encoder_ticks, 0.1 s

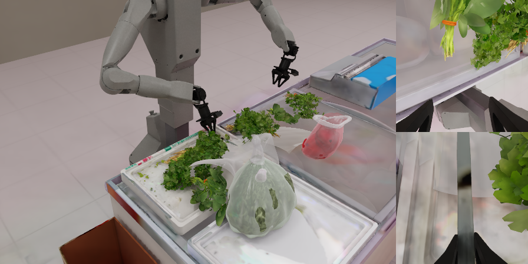R joints -35 -50 79 109 -95 -16 -58, 475 -141 45, 52 3 -86, 8 -100 1, 18. L joints 58 78 -89 -95 103 50 15, 484 379 154, 8 -57 -81, -14 -82 56, 57. Torso joints -107. Base. Camera 1536 -1222 1082, -61 56 -56, 68 74 0
1649,1475,2948,3292,970,1869,1393,18,2713,2940,1039,968,3217,2616,2213,57,-107,0,0,2048

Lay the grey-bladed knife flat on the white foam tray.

1653,1485,2948,3264,970,1871,1406,0,2713,2940,1039,968,3217,2616,2213,57,-107,0,0,2048
